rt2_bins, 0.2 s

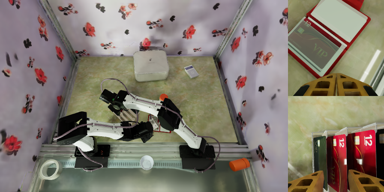R 260 172 89, 38 20 -90, 71 -68 15, 28. L 110 -34 58, 34 -52 -78, -84 -54 -1, 0. Camera -182 1 977, 50 1 -87, 1 -100 0

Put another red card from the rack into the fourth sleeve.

0 128 128 129 129 127 127 178 128 128 128 128 128 128 255
